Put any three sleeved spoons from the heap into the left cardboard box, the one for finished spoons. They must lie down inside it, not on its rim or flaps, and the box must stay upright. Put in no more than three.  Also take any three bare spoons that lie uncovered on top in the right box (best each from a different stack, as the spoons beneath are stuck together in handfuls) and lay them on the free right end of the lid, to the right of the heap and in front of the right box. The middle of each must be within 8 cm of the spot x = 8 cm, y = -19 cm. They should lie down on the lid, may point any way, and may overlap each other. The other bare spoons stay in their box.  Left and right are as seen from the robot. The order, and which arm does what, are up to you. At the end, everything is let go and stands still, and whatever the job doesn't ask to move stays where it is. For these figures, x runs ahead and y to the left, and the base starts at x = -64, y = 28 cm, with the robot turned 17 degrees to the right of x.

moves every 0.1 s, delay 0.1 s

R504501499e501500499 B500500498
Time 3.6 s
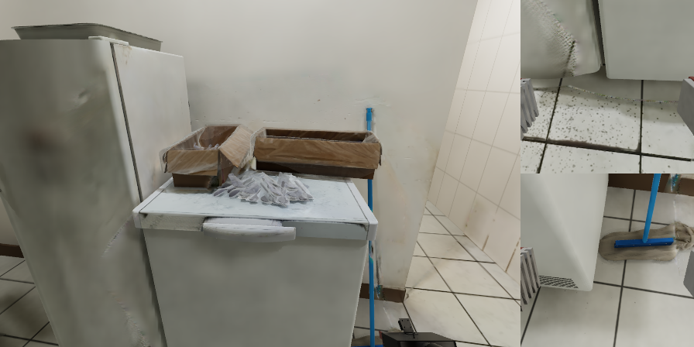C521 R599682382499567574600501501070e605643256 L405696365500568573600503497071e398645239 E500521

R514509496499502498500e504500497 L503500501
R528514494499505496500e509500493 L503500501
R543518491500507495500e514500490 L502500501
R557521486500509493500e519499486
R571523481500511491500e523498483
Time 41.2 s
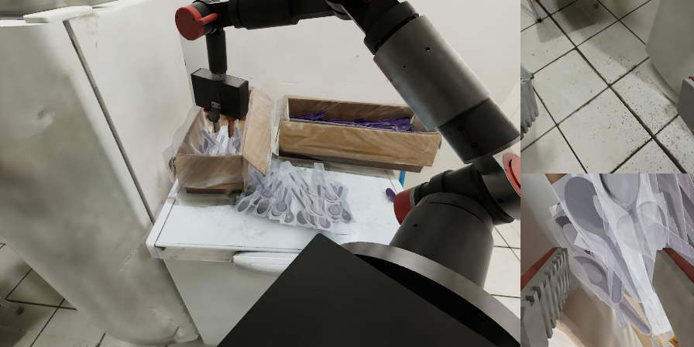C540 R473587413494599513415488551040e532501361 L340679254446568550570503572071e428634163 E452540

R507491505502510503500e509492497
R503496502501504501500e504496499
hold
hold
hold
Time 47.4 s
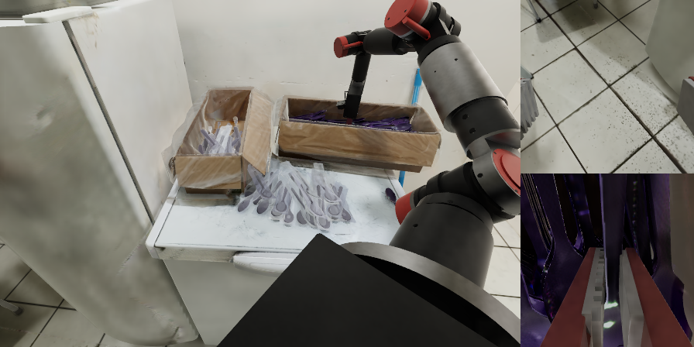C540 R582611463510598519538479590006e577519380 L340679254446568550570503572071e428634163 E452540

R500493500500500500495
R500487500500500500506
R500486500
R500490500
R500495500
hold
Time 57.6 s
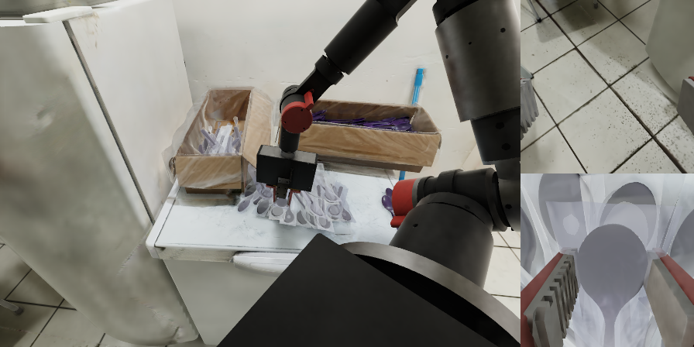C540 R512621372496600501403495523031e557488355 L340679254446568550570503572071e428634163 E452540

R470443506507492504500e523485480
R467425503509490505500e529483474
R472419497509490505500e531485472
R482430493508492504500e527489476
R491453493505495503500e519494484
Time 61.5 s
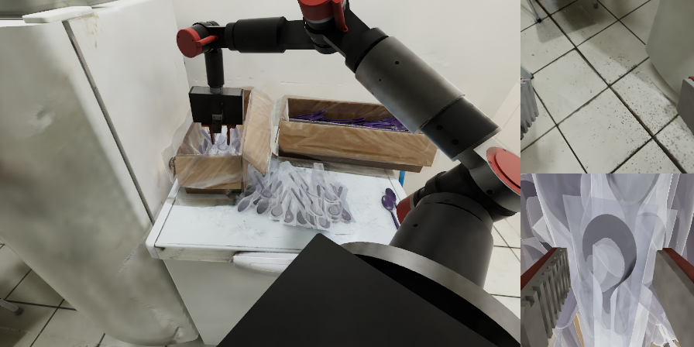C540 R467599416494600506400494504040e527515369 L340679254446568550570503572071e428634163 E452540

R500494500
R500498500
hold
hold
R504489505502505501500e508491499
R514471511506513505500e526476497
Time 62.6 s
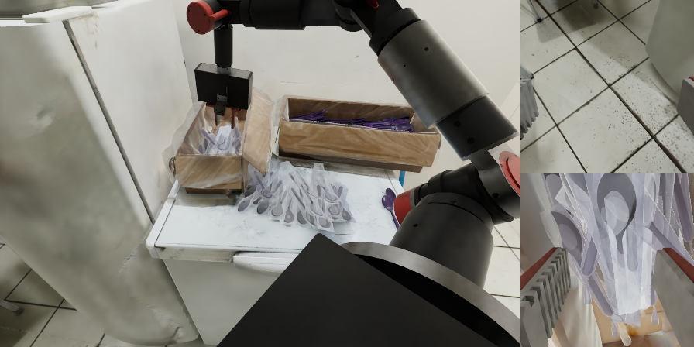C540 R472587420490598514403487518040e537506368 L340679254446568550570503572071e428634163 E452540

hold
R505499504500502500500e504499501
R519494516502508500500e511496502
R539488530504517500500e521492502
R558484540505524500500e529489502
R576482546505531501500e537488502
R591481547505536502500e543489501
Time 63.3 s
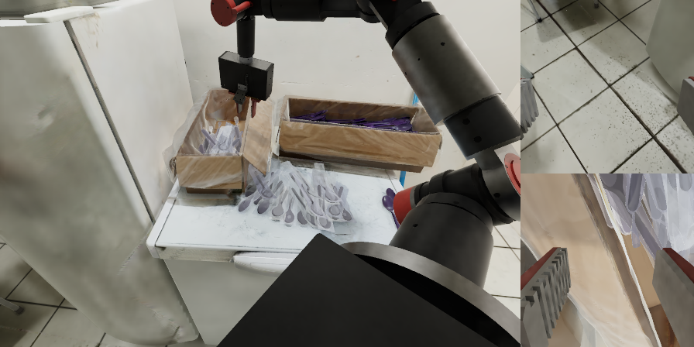C540 R496581436497597523415485551040e549503368 L340679254446568550570503572071e428634163 E452540

R603483543506539502500e548490499
R609489534505541503500e551493497
R615495525504542504500e552496496
R614502514503541504500e551500494
R605510503502538504500e548503494
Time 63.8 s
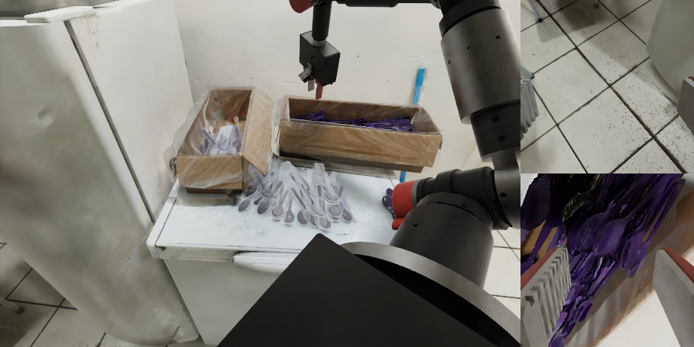C540 R555577452513595528476476594040e573500367 L340679254446568550570503572071e428634163 E452540

R596514495501536503500e544506493
R581517490501531503500e537507494
R566518488500525502500e531507494
R547515489500518502500e522507496
R526509493500511501500e513504497
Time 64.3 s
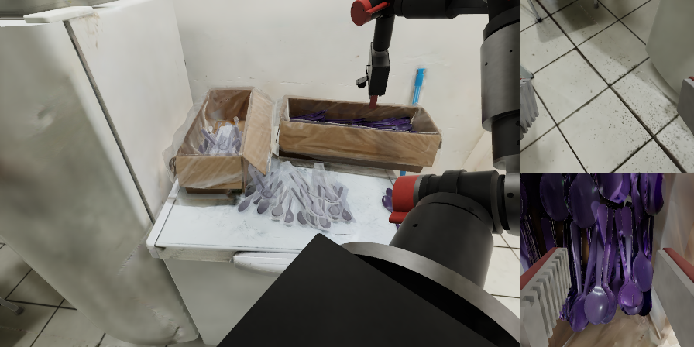C540 R593584447521596520526474593040e591502364 L340679254446568550570503572071e428634163 E452540

R509503497500504500500e504501499
hold
hold
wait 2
R500501500499500500500e499502502
R501503503497500500500e495506508
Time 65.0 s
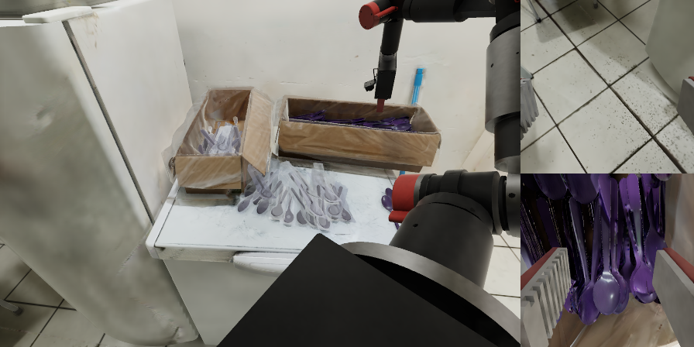C540 R597586446522596519532475591040e593505365 L340679254446568550570503572071e428634163 E452540

R502507506495500501500e491511514
R504512506493500501500e488517519
R507516505492500502500e487522522
R511519502491501503500e487526522
R514520499491502503500e488528521
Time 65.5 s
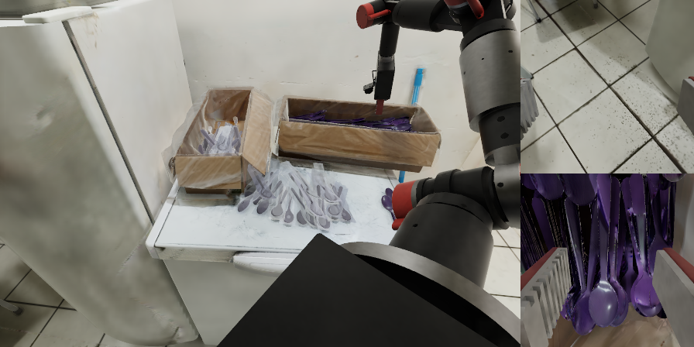C540 R600592449519598507532487594040e588513373 L340679254446568550570503572071e428634163 E452540

R516520496492502503500e490529519
R519519494493502502500e493528515
R518515493495503503500e496525512
R514510493496502502500e498518508
R509505496e498512505
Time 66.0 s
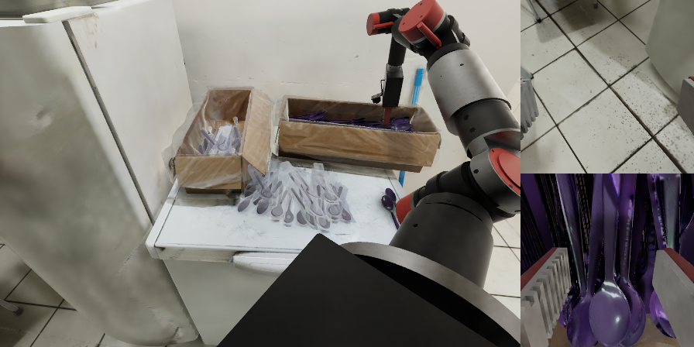C540 R608600446513599495536500593040e584525380 L340679254446568550570503572071e428634163 E452540

R504503498e500504502
hold
hold
hold
hold
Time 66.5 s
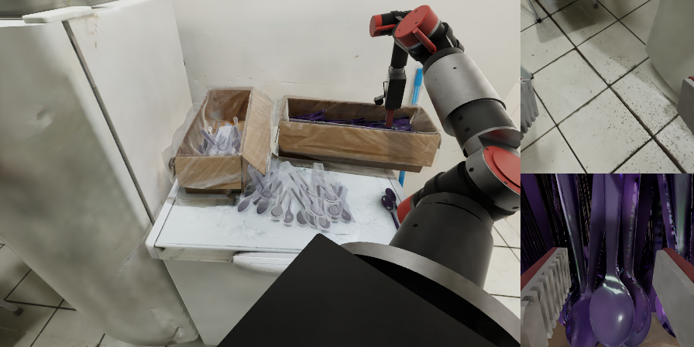C540 R609601446513599495536500593040e584528381 L340679254446568550570503572071e428634163 E452540

R501502499500500501476
R501504499500500501476
R501504500500500500485
R501503500500500500495
R501503500
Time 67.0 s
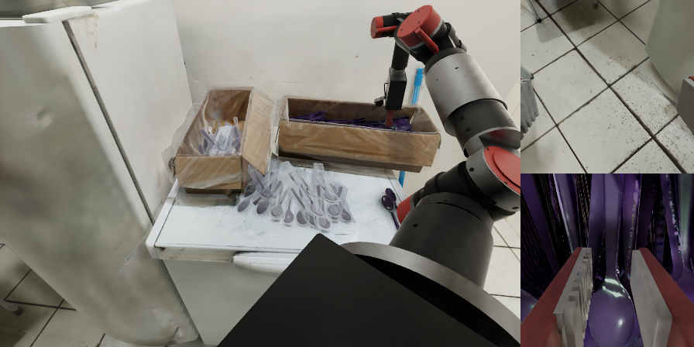C540 R609602446512599495536500593017e585528381 L340679254446568550570503572071e428634163 E452540

R501504500
R501504500
R501503500
R501504499
R501504499
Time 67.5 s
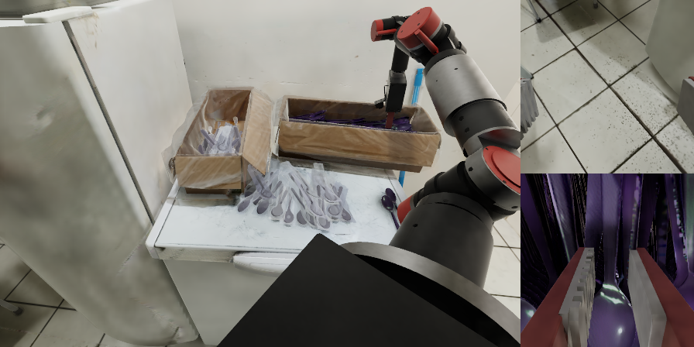C540 R610605446512599495536501593016e585528381 L340679254446568550570503572071e428634163 E452540

R501503500
R501503500
R501503500
R501502500
hold
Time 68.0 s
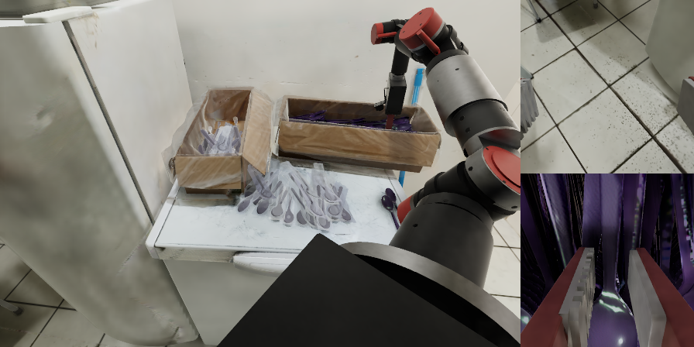C540 R610606446512599495536500593016e586529381 L340679254446568550570503572071e428634163 E452540

hold
hold
R500500500500500500495
R500499500500500500495
R500499500500500500495
R500500500500500500495
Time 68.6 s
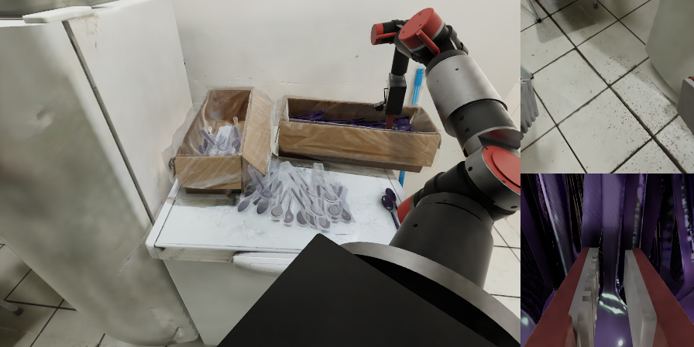C540 R610606446512599495536500593010e586529381 L340679254446568550570503572071e428634163 E452540

R500500500500500500495
R500499500500500500495
R500499500500500500495
R500500500500500500495
R500494500500500500506
R500487500
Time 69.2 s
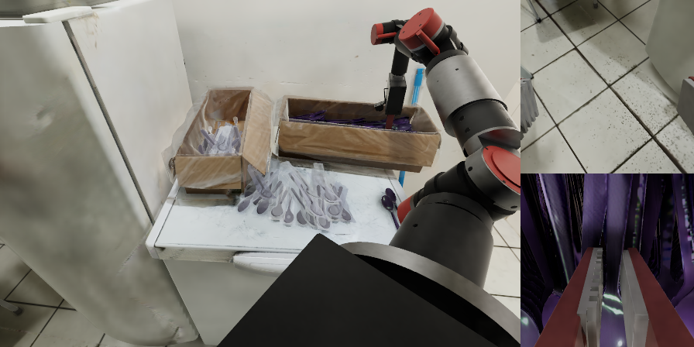C540 R610606446512599495536500593008e586529381 L340679254446568550570503572071e428634163 E452540

R500486500
R500490500
R500495500
hold
hold
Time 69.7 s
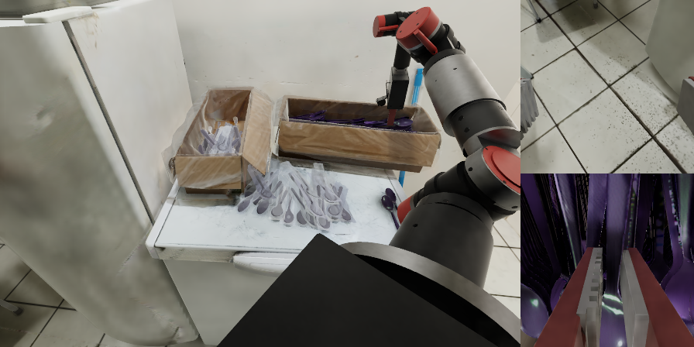C540 R611602446512599495536501593009e585528381 L340679254446568550570503572071e428634163 E452540

hold
R498499500e498500501
R494498501500497500500e499497499
R490495502500493501500e499492498
R485492503500490501500e500488496
R481490502501487501500e502483493
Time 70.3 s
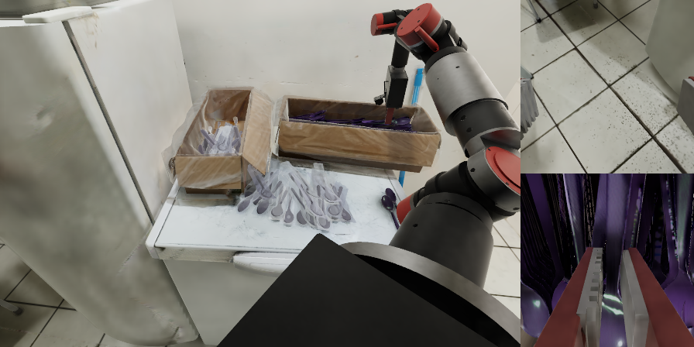C540 R607600446512599495528501596009e585525380 L340679254446568550570503572071e428634163 E452540

R479487501501485502500e505477489
R478484499501483502500e506476487
R478483495502482501500e509473484
R480482491502481501500e512470479
R483481487502481501500e513471477
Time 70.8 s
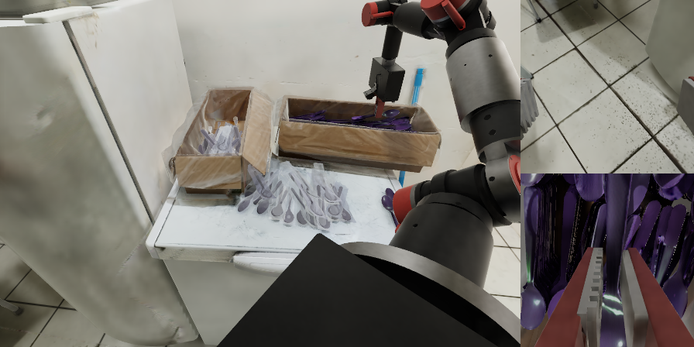C540 R595592444510599501495499600008e589513372 L340679254446568550570503572071e428634163 E452540

R487481483503481501500e516472473
R492483478503482502500e519473469
R497486473502483502500e521476467
R501490468502483501500e523479465
R504494464502484501500e526482462
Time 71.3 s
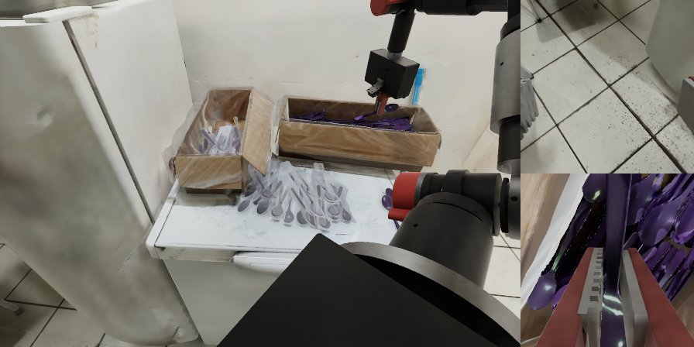C540 R592585431506599508462495592008e599500356 L340679254446568550570503572071e428634163 E452540

R506499462501487503500e526488462
R508504459501488503500e527492460
R509509457501489504500e528496459
R507513457500489505500e527500460
R505516457500491505500e525504462
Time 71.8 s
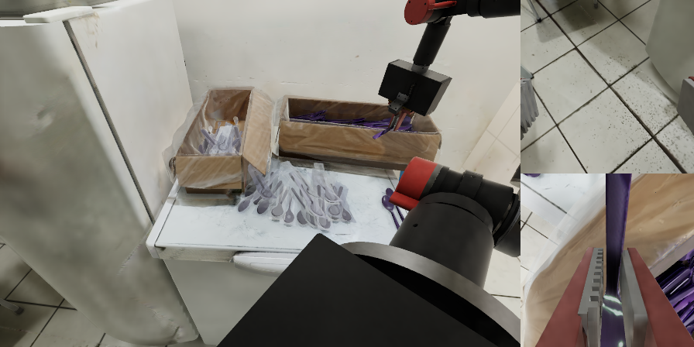C540 R596589408498600509441491581008e612496335 L340679254446568550570503572071e428634163 E452540

R503518458500492505500e524507464
R500519461500493506500e522509467
R498518465500494506500e518510471
R496516470500495505500e515510476
R496513477500497504500e512509482
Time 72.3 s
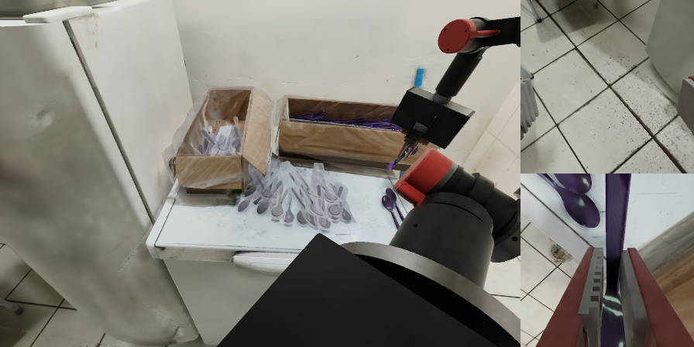C540 R595599388487599508433485573008e622500319 L340679254446568550570503572071e428634163 E452540

R496510483500498504500e509507487
R497505491e505504493
R499501497e502501498
hold
hold
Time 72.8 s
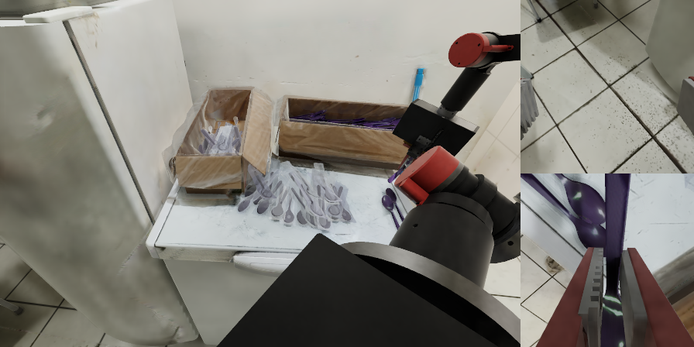C540 R594602383484598508432483571008e625502316 L340679254446568550570503572071e428634163 E452540

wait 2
R500505498500497498500e500500504
R498517494499490494500e498498511
R495530488499482490500e495497519
R491539481500475489500e493497523
R485542473500469490500e491497527
R480540467498467492500e491499528
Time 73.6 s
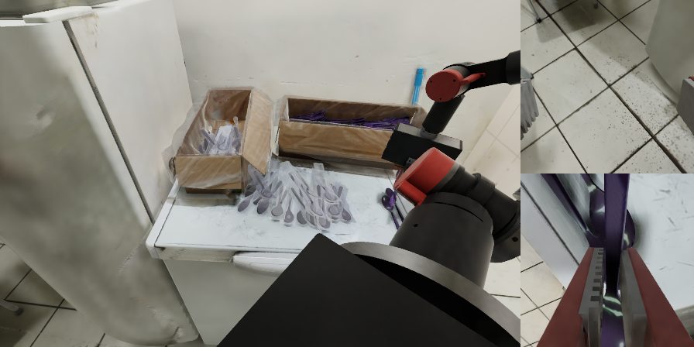C540 R590618375498600504409496542008e623501323 L340679254446568550570503572071e428634163 E452540

R478534465498469496500e492501527
R480525467498475499500e494501519
R487514477498485500500e496501512
R495505491499494500500e498500505
hold
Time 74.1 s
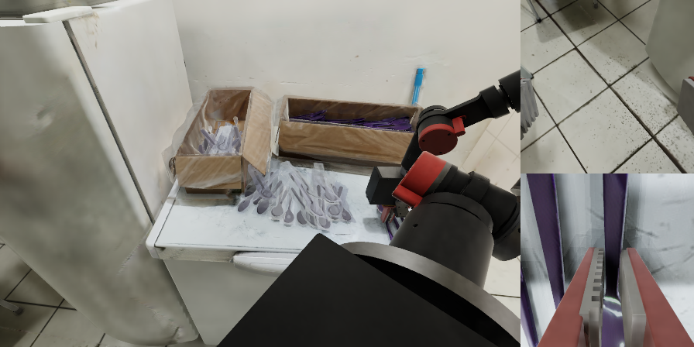C540 R582629362501600501400501505007e620501332 L340679254446568550570503572071e428634163 E452540

hold
hold
hold
R500494500500500500535
R500488500500500500535
R500486500500500500526
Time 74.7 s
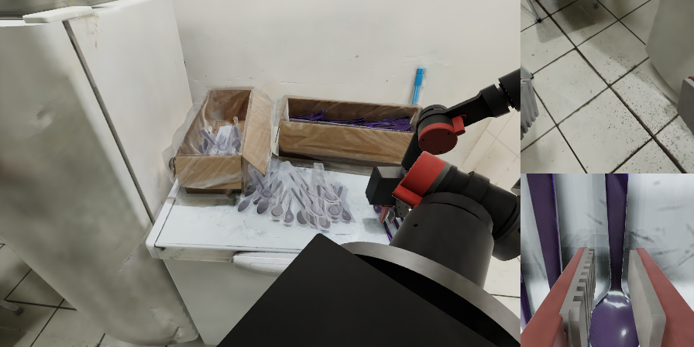C540 R582627362500600500400500505028e619500331 L340679254446568550570503572071e428634163 E452540

R500485501500500500513
R500487501
R500493500
hold
hold
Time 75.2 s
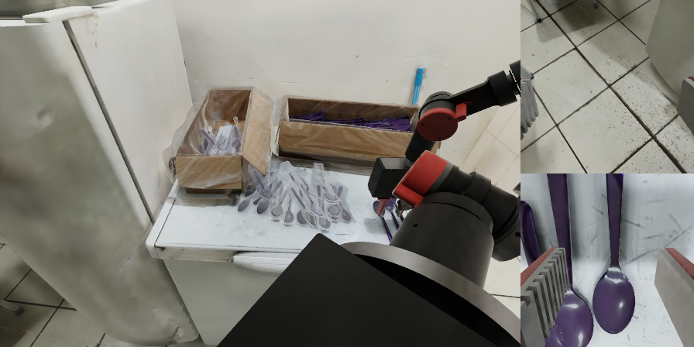C540 R582622362500600501400500505042e617496327 L340679254446568550570503572071e428634163 E452540

hold
R499497504501501500500e497497501
R495489515503504498500e488490505
R486479527504507497500e475482511
R474473535506509497500e461475516
R460471537506510497500e450474520
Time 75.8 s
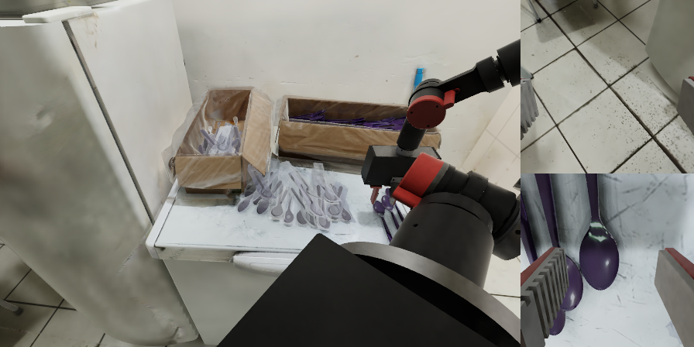C540 R576615372504600507401503515042e606491331 L340679254446568550570503572071e428634163 E452540

R442473533505508498500e441477525
R425481523503507500500e433482528
R414492508500506502500e430489529
R410502492496504502500e431497528
R413509479494504503500e437504525
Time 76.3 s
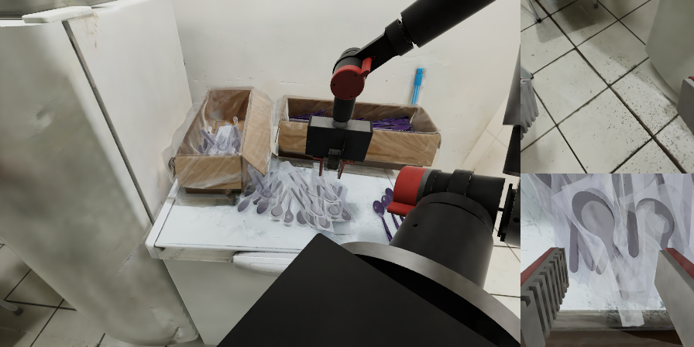C540 R540606383504599510404501528042e579483343 L340679254446568550570503572071e428634163 E452540

R426514471493504503500e446508520
R442513472493502503500e458509515
R469509481495501501500e476507509
R489504492e490503504
R498501498
